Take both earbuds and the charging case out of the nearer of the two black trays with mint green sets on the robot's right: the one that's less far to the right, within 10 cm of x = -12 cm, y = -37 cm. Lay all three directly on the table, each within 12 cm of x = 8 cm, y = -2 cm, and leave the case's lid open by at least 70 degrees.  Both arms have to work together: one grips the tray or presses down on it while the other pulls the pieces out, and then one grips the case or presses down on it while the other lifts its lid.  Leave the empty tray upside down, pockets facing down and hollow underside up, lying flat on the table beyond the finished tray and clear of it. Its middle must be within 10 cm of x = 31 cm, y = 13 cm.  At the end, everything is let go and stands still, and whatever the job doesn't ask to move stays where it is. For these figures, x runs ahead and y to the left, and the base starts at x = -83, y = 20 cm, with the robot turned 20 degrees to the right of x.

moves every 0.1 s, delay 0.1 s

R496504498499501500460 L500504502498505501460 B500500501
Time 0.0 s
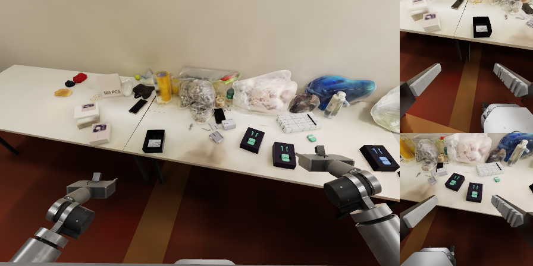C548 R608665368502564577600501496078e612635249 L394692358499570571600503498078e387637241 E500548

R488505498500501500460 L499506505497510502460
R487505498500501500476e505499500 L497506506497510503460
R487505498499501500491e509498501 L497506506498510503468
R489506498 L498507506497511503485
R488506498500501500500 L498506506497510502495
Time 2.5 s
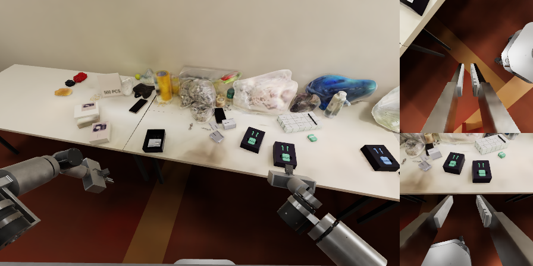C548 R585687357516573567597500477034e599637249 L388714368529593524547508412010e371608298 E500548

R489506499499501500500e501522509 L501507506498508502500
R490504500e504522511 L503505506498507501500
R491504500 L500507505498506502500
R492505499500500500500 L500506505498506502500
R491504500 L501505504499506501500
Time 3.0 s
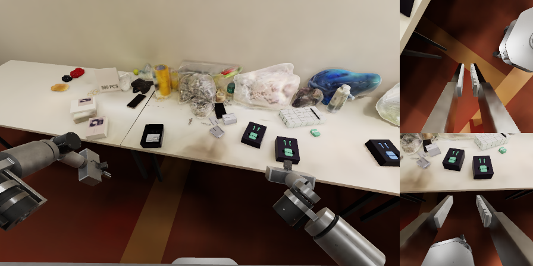C548 R581678353517574565597500475034e598636249 L388705366529594516537505407010e374600300 E500548

R491503500500500500500e503518512 L501505504499505501500
R492502500e506517514 L500505503499504501500
R493502501501500500500 L500505504499504501500
R495501501 L499504503499503501500e511500509
R495501501e503508508 L500503504500503501500e511500509
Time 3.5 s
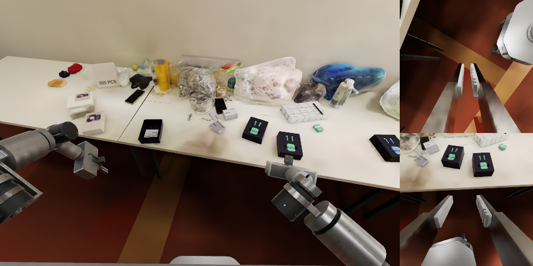C548 R579665353518574564596500473034e599630254 L387693367528595511528503404010e373591302 E500548

R494499501e504508511 L501501503499503501500e506508503
R495501501500500500500 L502503502
R494501501 L501504502500502501500
R494499501 L501501503500503501500
R495500501e504510511 L501502503500503500500
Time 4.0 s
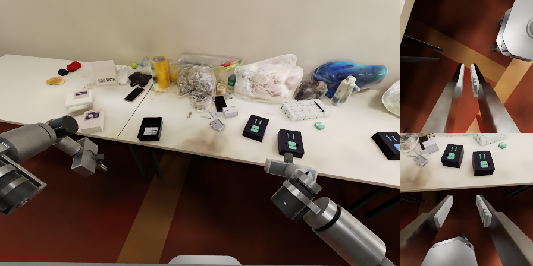C548 R580663354518575564596500473034e603631259 L389690366526596509525502403010e379589303 E500548

R495499501e505507512 L501502503
R495500501 L500503503500502501500
R495499500 L501501502
R494500501500500500500 L501502503499502500500
R495499501e501506512 L501501503
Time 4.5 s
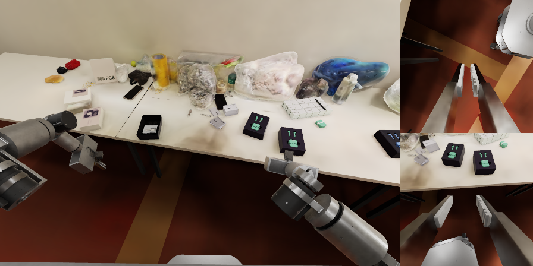C548 R578660355520575563596499471034e601631262 L388687370526596506520501402010e377588309 E500548

R495500501e504509512 L501503503500502501500
R496499501 L501502502499503501500
R495501500 L500503502e507506505
R494501501e501502506 L501503503500502500500e509501504
R495498501 L501500503e507503501
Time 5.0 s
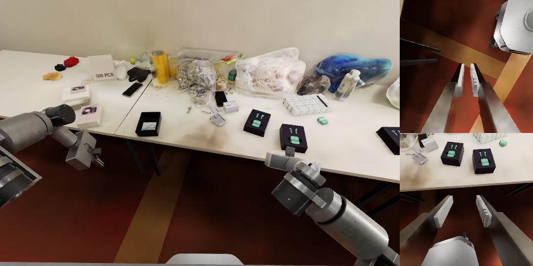C547 R575653356519575564596500472034e600627268 L385681370526597504517500402010e375583309 E500548

R496499501e501496501 L502501503
R497498501e500493499
R497498501e499494499
R497497501e499493498 Le500496499
R498498501e499493498 Le500495499
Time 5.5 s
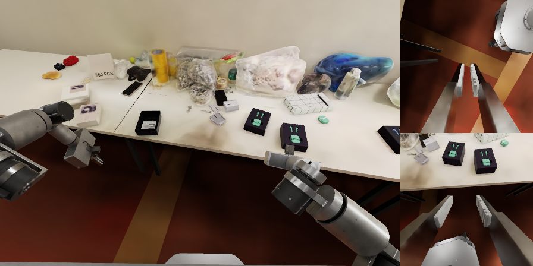C548 R572649354518575564596500473034e600624267 L385677367526596504517499401010e376580306 E500548

Re500494498
Re500494497
Re500494497
Re500494497
Re500494497 Le500495499
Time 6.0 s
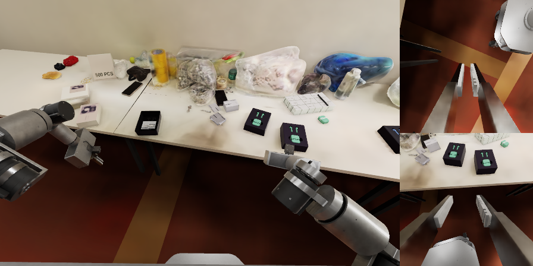C548 R572648354517575564596500474034e600624268 L384677367526597504517500401010e376580306 E500548

Re500494497 Le500496499
Re500494497
Re500494497
Re500494497
B505500499
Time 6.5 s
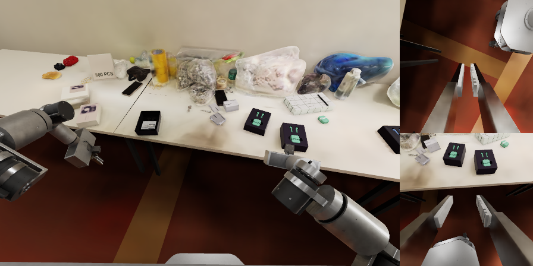C548 R572648354517575564596500474034e600624268 L384676367526597504517500401010e376580306 E500548

B510501498
B514501497
B518501497
B519501497
B520501496
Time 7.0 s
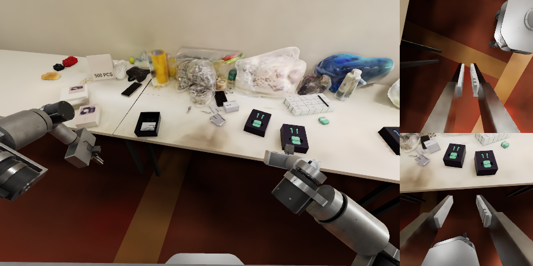C547 R571651353518575564596500472034e598626266 L384679369526597504516500401010e374582308 E500548

B520501496
B520501496
B520501496
B520501496
B520501496
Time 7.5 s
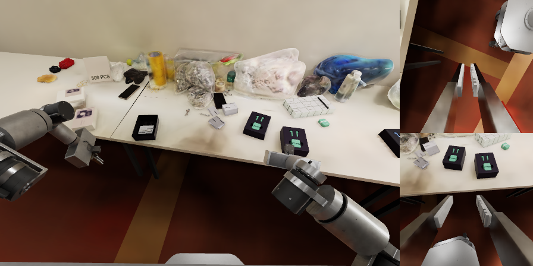C547 R571649357518575564596500472034e598625270 L384678373526597504516500401010e374581312 E500548

B520501496
B519502496
B519502496
B519502496
B520501496
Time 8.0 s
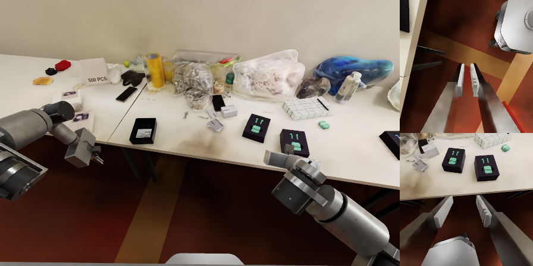C548 R574652355518575564596500472034e600627268 L386680371526597504516500401010e377583310 E500548

B520501496
B520501495
B520501496
B520501496
B520501495
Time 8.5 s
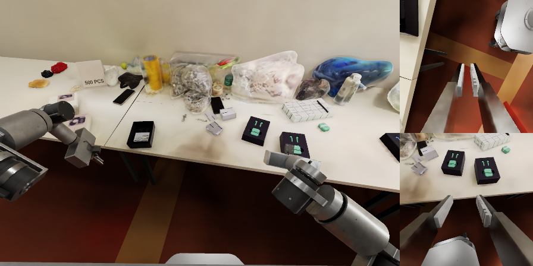C547 R573651356519575564596500472034e599626269 L385679372526597504515500401010e375582311 E500548

B520501495
B520501496
B520501496
B520501496
B520501496
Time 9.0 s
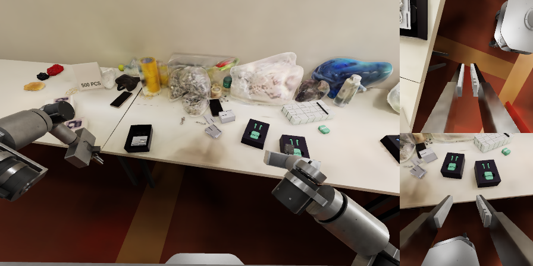C547 R573655358518575564596500473034e600630272 L386683373526597504517500401010e377587311 E500548

B519501496
B519501496
B519501496
B520501496
B520501495
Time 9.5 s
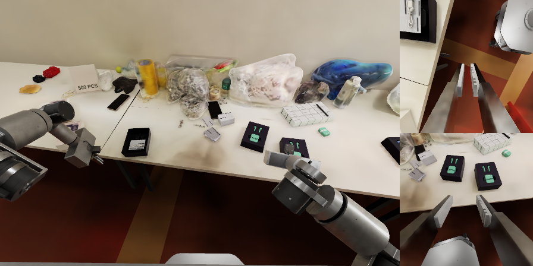C547 R573648358518575564596500472034e599624271 L385677374526597504516500401010e376580313 E500548

B520501495
B520500495
B520500496
B520500496
B520500496
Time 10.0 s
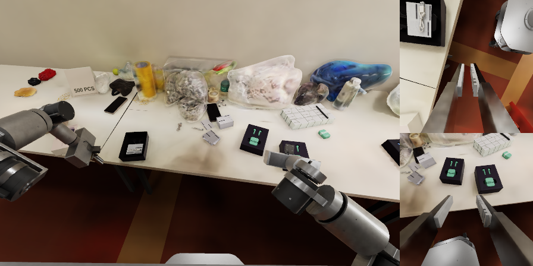C547 R572650357518575564596500473034e599625271 L384678372526597504516500401010e375581311 E500548

B520500496
B520500496
B520500496
B520499495
B520499496
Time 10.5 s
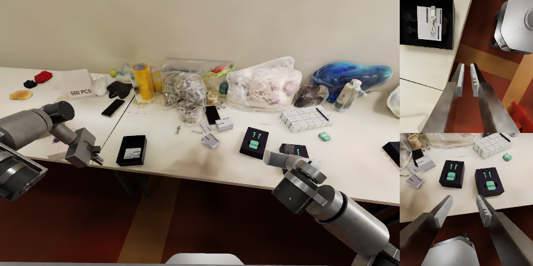C547 R574649357519575564596500472034e600625270 L386677374526597504515500401010e377581313 E500548

B519499496
B520499495
B520500495
B520500496
B520500496
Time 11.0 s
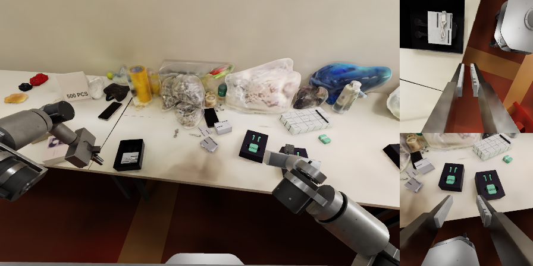C548 R574649352519575564596500471034e600625265 L387677369526597504515500401010e377581308 E500548

B520499496
B520499496
B520499496
B520499496
B520500495
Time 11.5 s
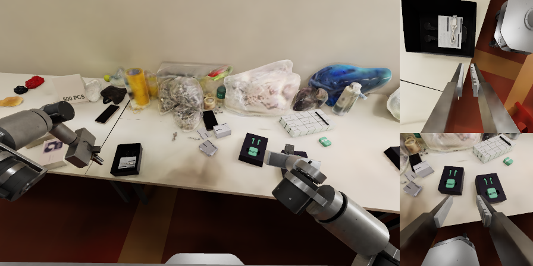C548 R573650355518575564596500472034e600626268 L386679371526597504516500401010e376582309 E500548

B519500495
B519500496
B520499496
B520499496
B520499496
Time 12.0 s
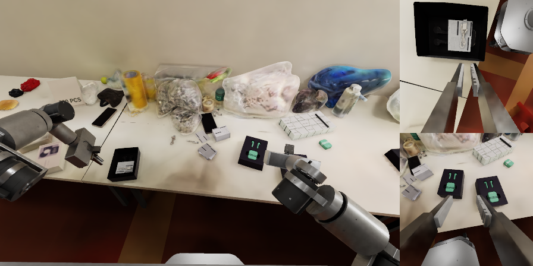C547 R574647357518575564596500472034e600623270 L386676373526597504516500401010e377579312 E500548

B520499496
B520499495
B520499495
B520500496
B520500496
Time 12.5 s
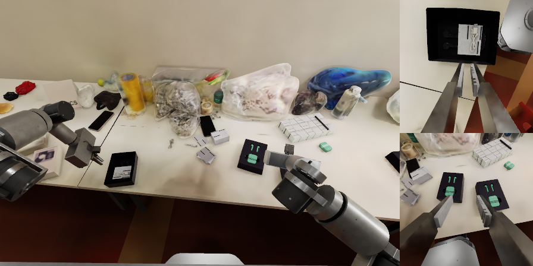C547 R574654354519575564596500472034e600629267 L386682371526597504515500401010e376585310 E500548

B520500496
B520500496
B520499496
B520499496
B520499495
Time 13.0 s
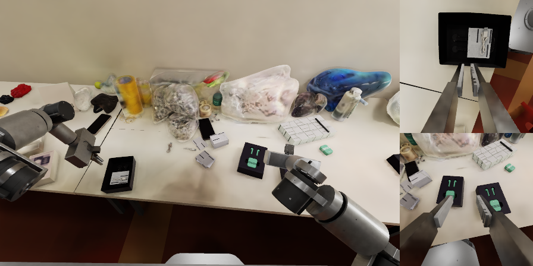C548 R573652355519575564596500471034e598628268 L385680373526597504515500401010e375584312 E500548

B520499495
B520500496
B520500496
B520500496
B520499496
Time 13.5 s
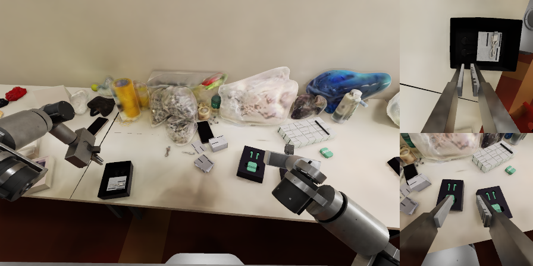C547 R572647358518575564596500473034e599623271 L384676372526597504516500401010e375579311 E500548

B520499496
B520499495
B520499495
B520500496
B520500496
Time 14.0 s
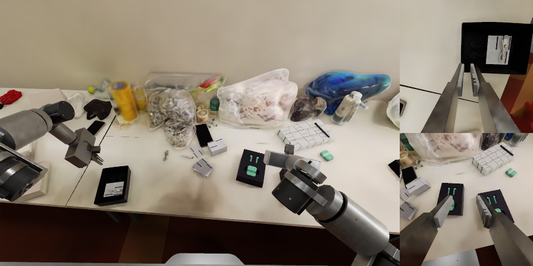C548 R575652356518575564596500473034e602628269 L387681370526597504517500401010e378584308 E500548

B520500496
B520499496
B520499496
B520499496
B520499496
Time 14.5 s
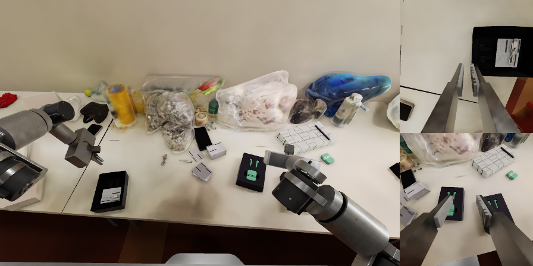C547 R572652354519575564596500471034e598628267 L384680372526597504515500401010e375584310 E500548

B519500495
B519500495
B520500496
B520499496
B520499496
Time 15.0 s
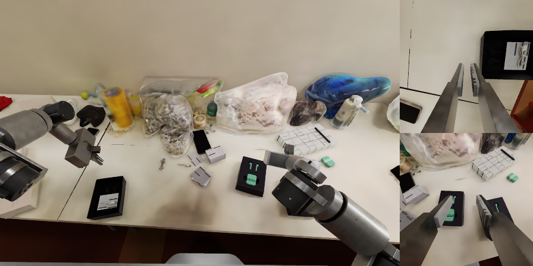C547 R573651355518575564596500472034e600626268 L385679370526597504516500401010e376583309 E500548

B520499496
B520500495
B520500495
B520500496
B520499496
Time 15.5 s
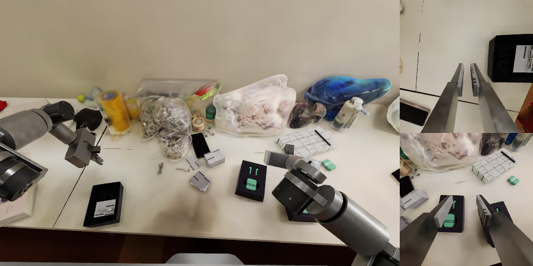C548 R576652357517575564597500475034e604627270 L388680368526597505518500402010e380583306 E500548

B520499496
B520499496
B520500495
B520500495
B520500496
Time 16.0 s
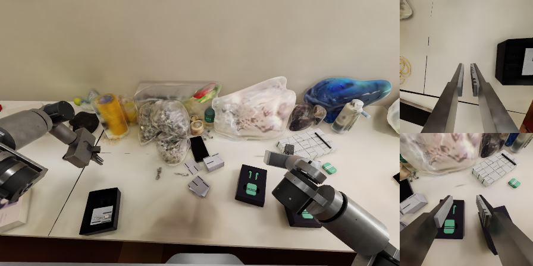C548 R574655356518575564596500472034e601630269 L387683372526597504516500401010e377587311 E500548

B520499496
B520499496
B520499496
B520500496
B520500495
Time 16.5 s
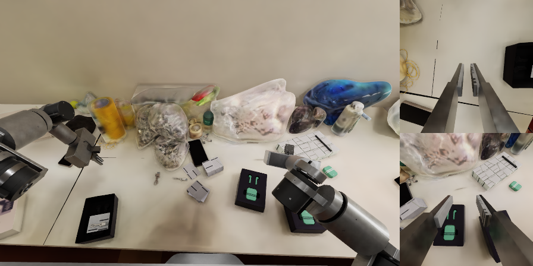C547 R575650358519575564596500472034e601626271 L387678375526597504515500401010e378582314 E500548

B520500495
B520499496
B515499497
B510499498
B505499499
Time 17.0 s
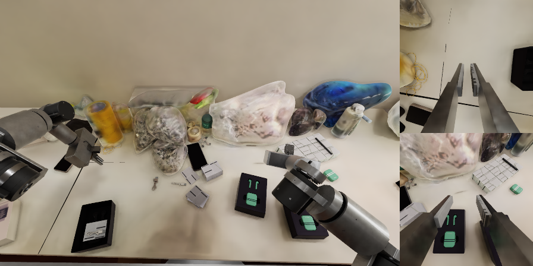C547 R572647355519575564596500471034e597623267 L384676372526597504515500401010e374579311 E500548

hold
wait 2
R494505499499500500500e497500501
R478518495498499501500e492499501
R459533489497499501500e487499500
R449545482496499501500e481498500
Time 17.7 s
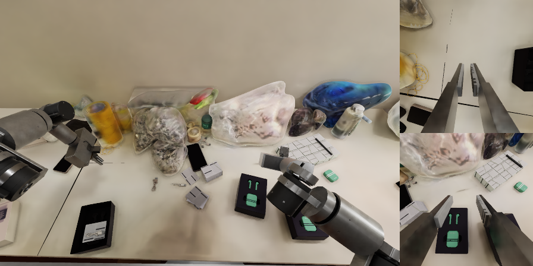C547 R563655353518576562596500471034e594622268 L384676372526597504515500401010e374579310 E500548

R447552477496499501500e478498499
R450553473497499500500e476497498
R460548473498500499500e477497497
R470541476499501499500e479497497
R480530483e484497497
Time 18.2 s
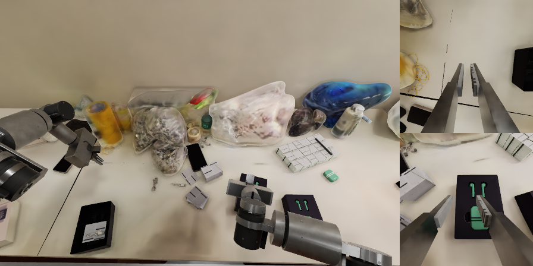C547 R540679341518579559596500471034e584621267 L384676372526597504515500401010e374579310 E500548

R490517490500501500500e492499498
R497506496e497500499
hold
hold
hold
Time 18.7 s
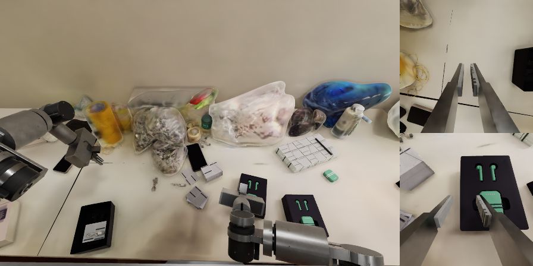C547 R536686337519579558595499469034e580620267 L384676372526597504515500401010e374579310 E500548

hold
R500505500e501501499
R500514499500499500500e501501498
R500515499e501502498
R499507499e501501499
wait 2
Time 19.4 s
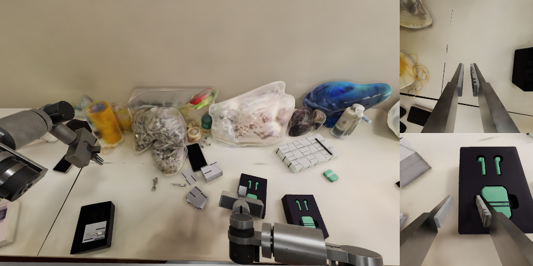C547 R536690337519579558595499470034e579620266 L384676372526597504515500401010e374579310 E500548

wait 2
R500501500
R500502500
R500503500
R500503500
R500502500500499500500e504498507
R500503500e505498508
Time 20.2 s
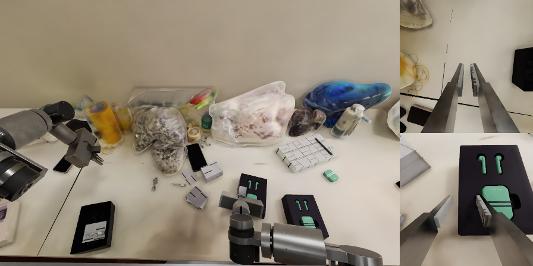C547 R535691337518579558596500471034e579620266 L384676372526597504515500401010e374579310 E500548

R501502501
R500503500
R500503500
R500502500
R500503500
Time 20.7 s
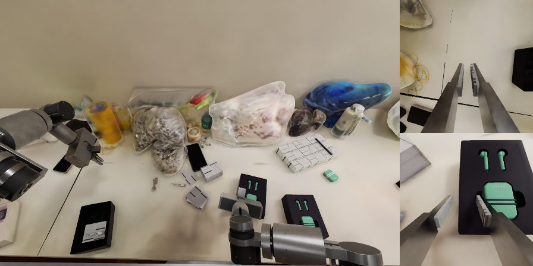C547 R535693336518579558596500471034e580620268 L384676372526597504515500401010e374579310 E500548

R500503500e502497507
R500503500e502497508
R501502501
hold
hold
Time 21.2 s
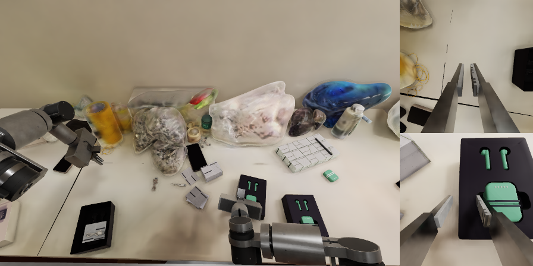C547 R535694336517579558596500471034e580619269 L384676372526597504515500401010e374579310 E500548

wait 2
R500501501500500500466
R500501500500500500466
R500500500500500500477
R500500500500500500477
R500500500500500500477
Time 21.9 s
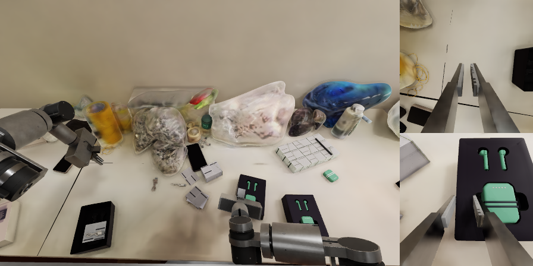C547 R535694336518579558596500471024e580619270 L384676372526597504515500401010e374579310 E500548

R499494500
R500488500
R500469500
R501452501
R501448501
R500448500
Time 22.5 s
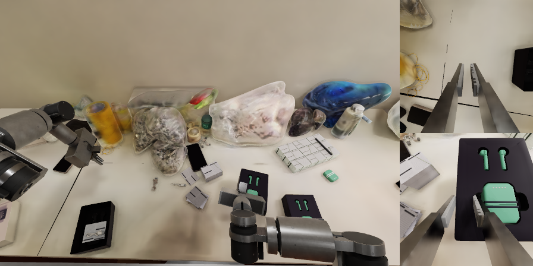C547 R535678336517579558596500472024e582618273 L384676372526597504515500401010e374579310 E500548

R501471501e503492513
R500494501e502495508
hold
hold
hold
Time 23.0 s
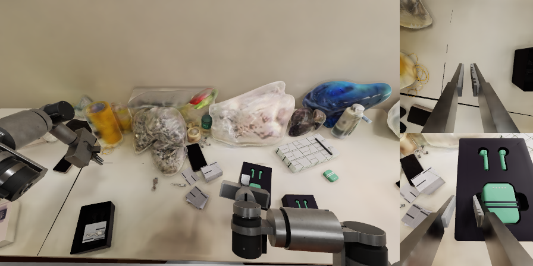C547 R535668336517580558596500472024e584615277 L384676372526597504515500401010e374579310 E500548

R496500500500497500490e501500501
R485502500499491500490e502499503
R472504498498482500490e502497505
R460506494498474500490e504496507
R452508489498469500490e504494509
R448508482498464499490e504493511
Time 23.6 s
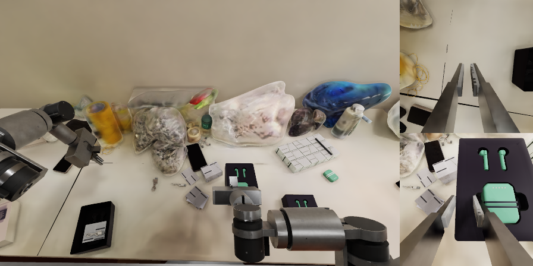C547 R518670334495581558599499510024e585613280 L384676372526597504515500401010e374579310 E500548

R447508474499461499490e505492511
R449509466499461501490e506492511
R455508461499461501490e506491512
R462507458500463501490e505491511
R470506457501467502490e504492510
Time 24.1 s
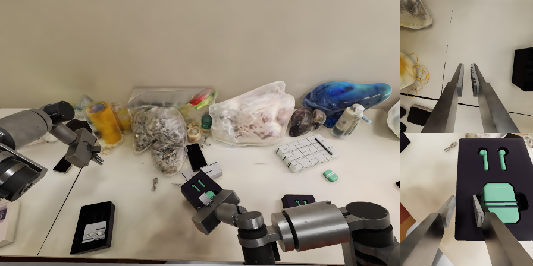C547 R493674318459582541570499571024e587609285 L384676372526597504515500401010e374579310 E500548

R477505459501471503490e504493508
R484503466500476503490e504494507
R490502474500483502490e502495505
R495501485500491501490e501497503
R499500495500497500490e500499501
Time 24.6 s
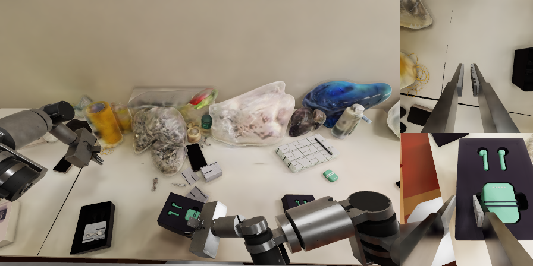C547 R482676300442579519531500595024e589605289 L384676372526597504515500401010e374579310 E500548

hold
hold
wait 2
R498506496500498500490e497500499
R492519487499492499490e489499499
R487530481498486498490e480496499
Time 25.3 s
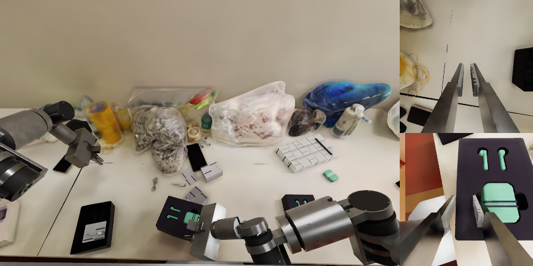C547 R482678298441579516527501596024e588605289 L384676372526597504515500401010e374579310 E500548

R485532482498485499490e474494499
R484527489500487501490e474493498
R485518497501490502490e477494498
R489509501501495502490e486496498
R495502501e495499499
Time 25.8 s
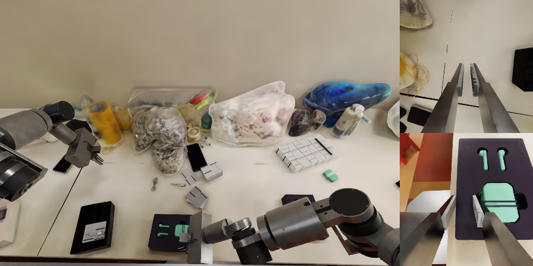C547 R474692293439579502504501600024e577602289 L384676372526597504515500401010e374579310 E500548

hold
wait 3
R500501500
R500502500
R500503499
R500503499e495494503
